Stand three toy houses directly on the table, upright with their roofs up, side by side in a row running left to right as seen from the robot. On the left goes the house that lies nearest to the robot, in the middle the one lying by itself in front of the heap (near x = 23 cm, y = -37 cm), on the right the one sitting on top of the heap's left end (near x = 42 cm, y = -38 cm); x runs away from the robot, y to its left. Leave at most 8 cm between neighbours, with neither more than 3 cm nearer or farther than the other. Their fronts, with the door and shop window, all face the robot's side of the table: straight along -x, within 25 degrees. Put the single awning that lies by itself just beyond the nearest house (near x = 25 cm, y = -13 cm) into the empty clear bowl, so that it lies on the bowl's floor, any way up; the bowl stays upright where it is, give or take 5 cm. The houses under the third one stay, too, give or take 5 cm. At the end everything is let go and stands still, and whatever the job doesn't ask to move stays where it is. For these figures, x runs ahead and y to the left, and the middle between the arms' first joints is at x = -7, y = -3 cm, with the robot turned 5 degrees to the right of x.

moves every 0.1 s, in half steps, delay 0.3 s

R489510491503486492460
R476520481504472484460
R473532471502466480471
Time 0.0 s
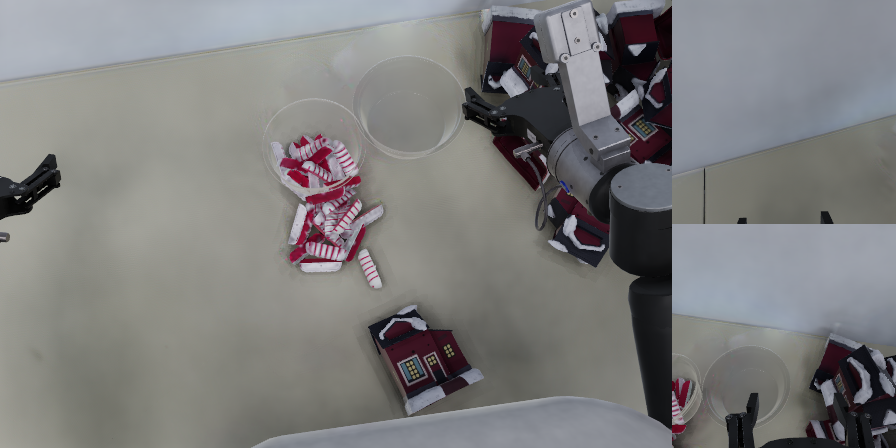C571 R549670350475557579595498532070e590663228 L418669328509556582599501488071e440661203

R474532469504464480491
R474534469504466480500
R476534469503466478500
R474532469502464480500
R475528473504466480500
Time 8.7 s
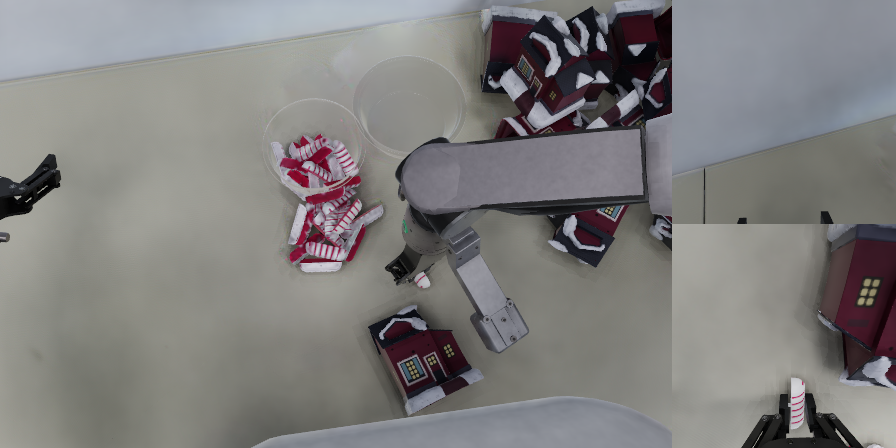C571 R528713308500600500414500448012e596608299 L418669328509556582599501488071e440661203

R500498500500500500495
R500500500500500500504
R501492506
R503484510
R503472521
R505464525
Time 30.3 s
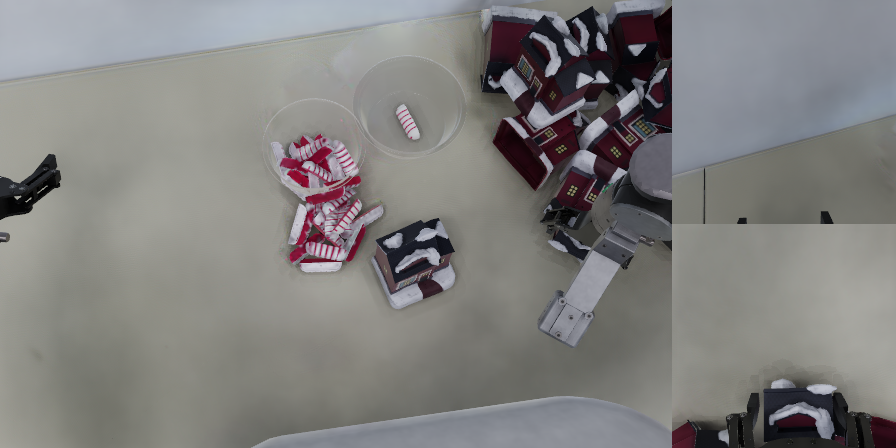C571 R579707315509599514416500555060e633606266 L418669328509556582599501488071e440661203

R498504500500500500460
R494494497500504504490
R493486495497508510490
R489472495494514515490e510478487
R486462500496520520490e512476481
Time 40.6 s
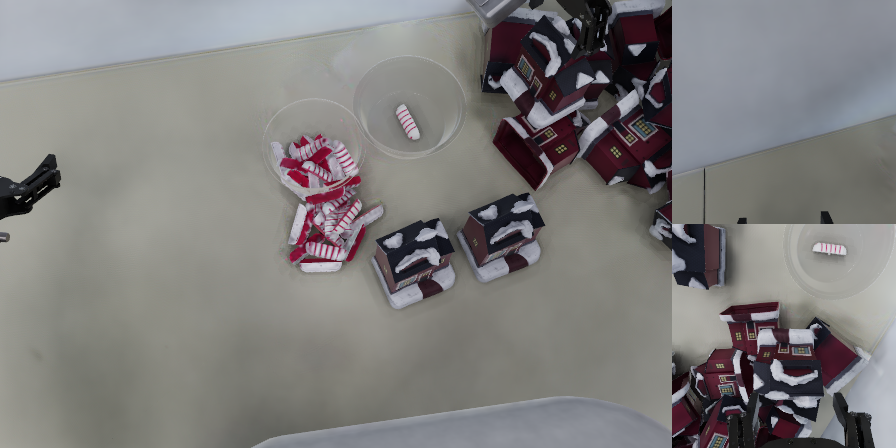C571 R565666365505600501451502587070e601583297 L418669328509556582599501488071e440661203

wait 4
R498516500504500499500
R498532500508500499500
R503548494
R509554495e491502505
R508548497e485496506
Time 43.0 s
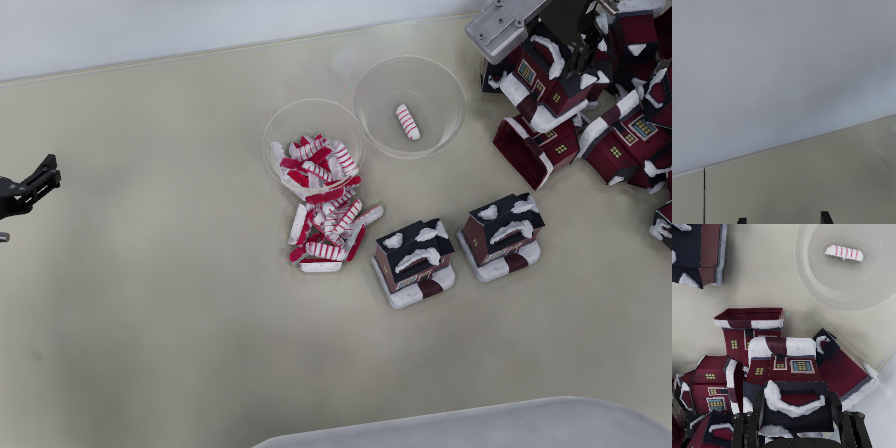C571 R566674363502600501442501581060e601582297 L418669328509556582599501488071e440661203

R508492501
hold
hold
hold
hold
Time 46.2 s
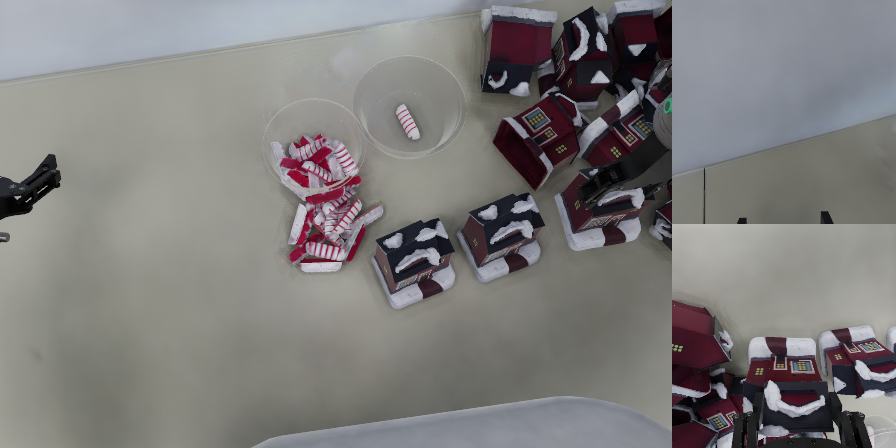C571 R580681320497600499403497475060e633587268 L418669328509556582599501488070e440661203

R498528498500488498490
R498524498500490498490
R500522500498492498490
R500514500
R500512500500496498490
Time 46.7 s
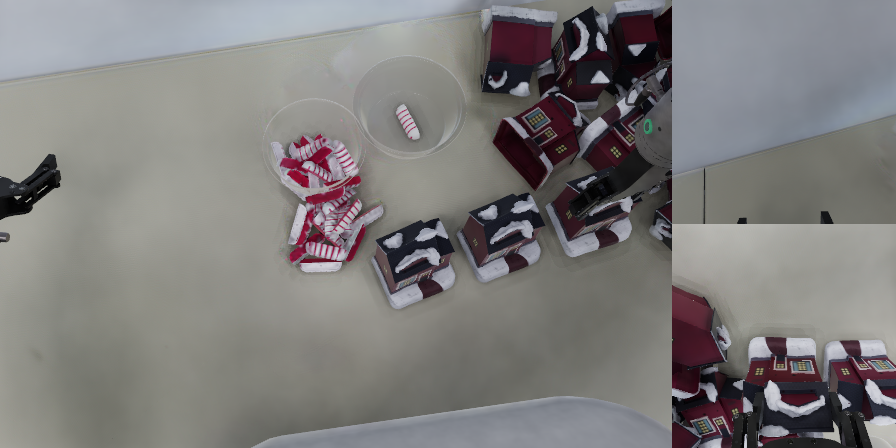C571 R579687320498600500406499466060e631588270 L418669328509556582599501488070e440661203

R500512502500494498490
R498510500
R498510500
R498512500
R500512500
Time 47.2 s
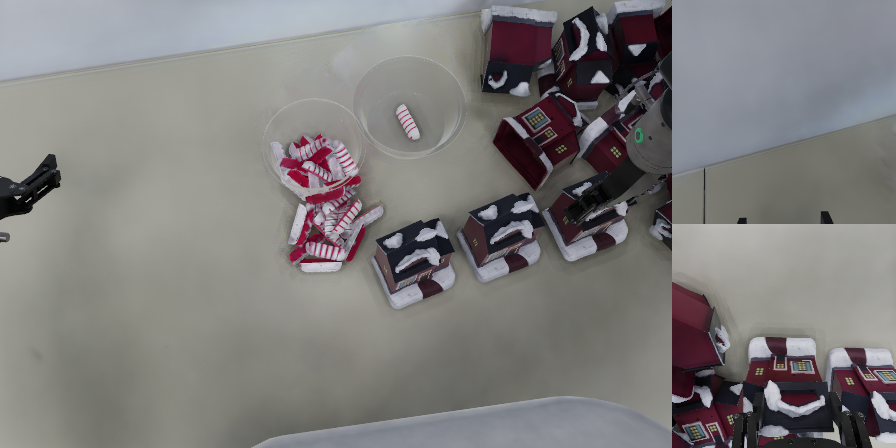C571 R580690320500600500407499462060e631589271 L418669328509556582599501488070e440661203

R500510500
R500506502500498500514
R500504502500498500511
R500504500500500498509
hold
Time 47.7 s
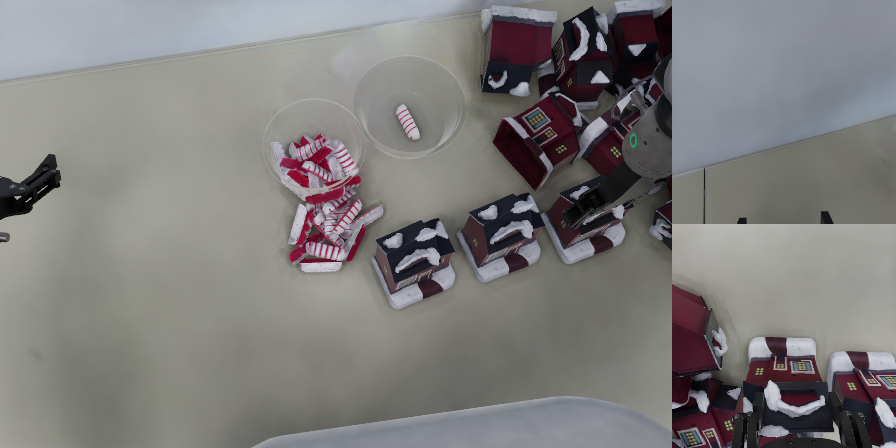C571 R579692320499600500408499462061e630590272 L418669328509556582599501488070e440661203

hold
hold
hold
hold
R500464498
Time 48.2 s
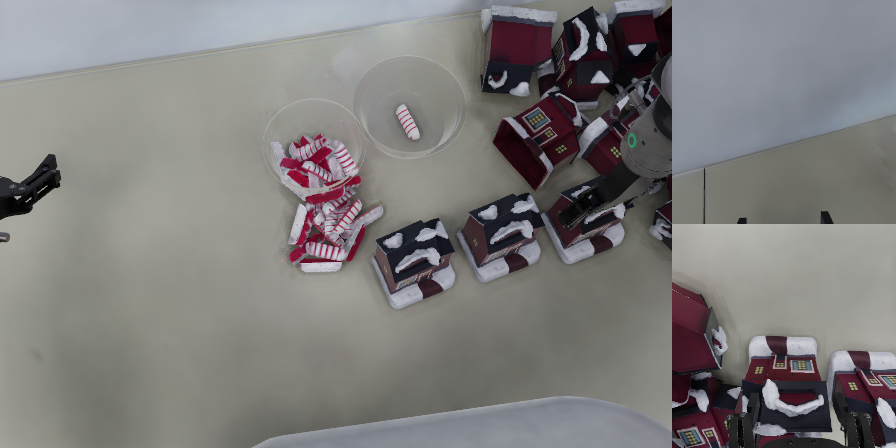C571 R579692320500600500408500462070e630589272 L418669328509556582599501488070e440661203

R500428498
R499406508
R501404510
R501442510
R501478510
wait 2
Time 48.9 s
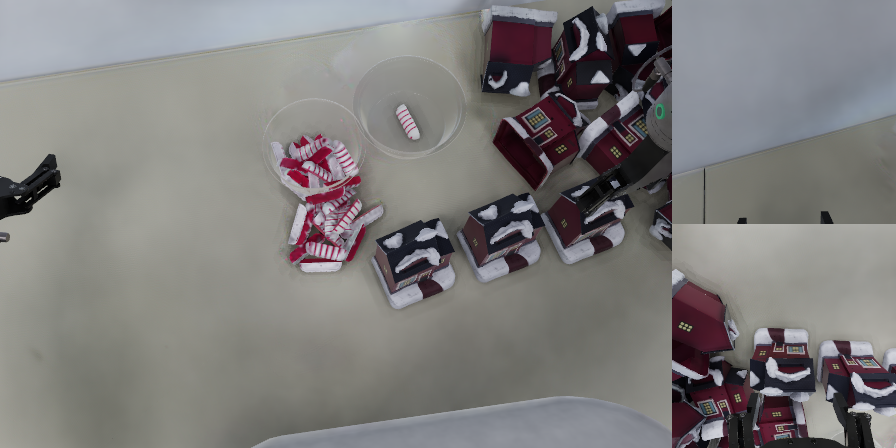C571 R579674320500600500408500461070e632586268 L418669328509556582599501488070e440661203

hold
hold
hold
hold
hold
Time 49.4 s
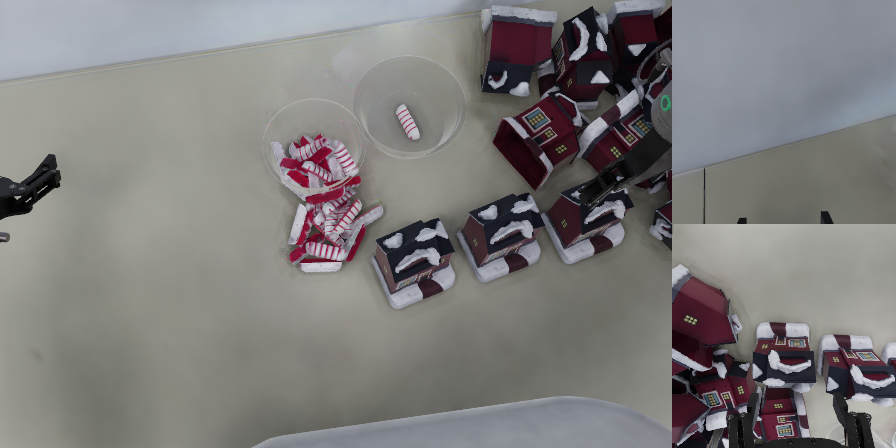C571 R579674320500600500408500462070e632585268 L418669328509556582599501488070e440661203

hold
hold
hold
hold
hold
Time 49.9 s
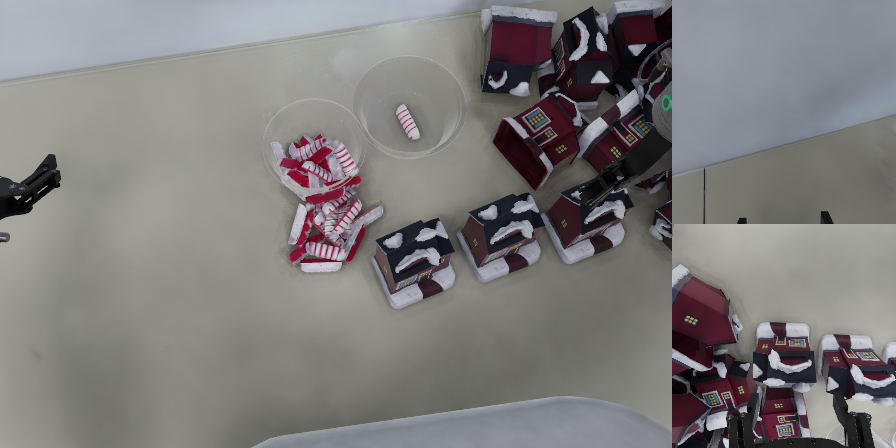C571 R579674320500600500408500462070e632585268 L418669328509556582599501488070e440661203

hold
hold
hold
hold
hold
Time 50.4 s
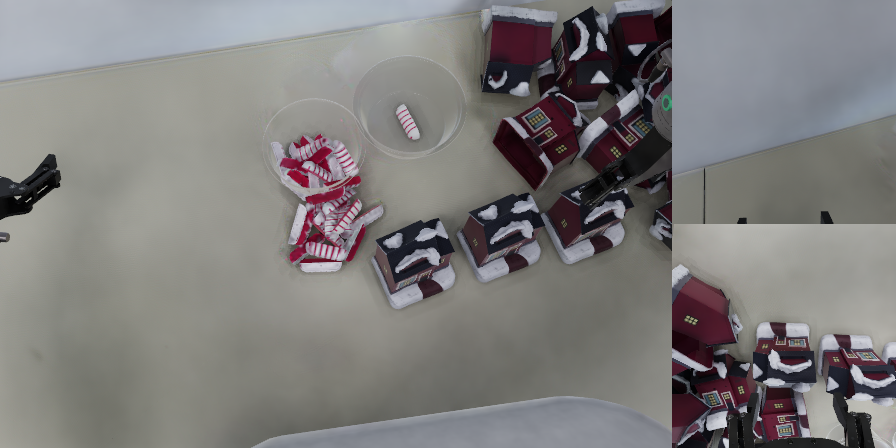C571 R579674320500600500408500462070e632585268 L418669328509556582599501488070e440661203

done
